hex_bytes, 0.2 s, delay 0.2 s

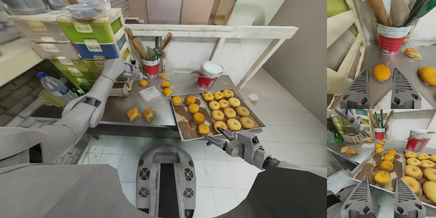R 296 530 211, -37 59 72, 89 0 45, 96. L -208 524 737, 4 70 71, 100 0 -6, 92. Base. Head 0 54. Camera 612, 0 81 59, 100 0 0

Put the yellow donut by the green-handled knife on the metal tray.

8008008008008008002F37FC800801800800800395800800800800800
